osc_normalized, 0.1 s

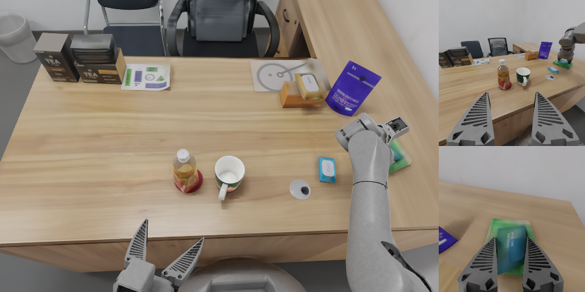R 585 -461 39, 23 -69 -69, -95 -32 0, 78. L 316 206 169, 80 -29 -53, -34 -94 0, 119. Camera 183 145 773, 51 -8 -86, -6 -100 6

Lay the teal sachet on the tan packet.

[0.000, -0.003, 0.058, 0.000, 0.000, 0.000, 0.00, 0.000, 0.000, 0.000, 0.000, 0.000, 0.000, -1.00]
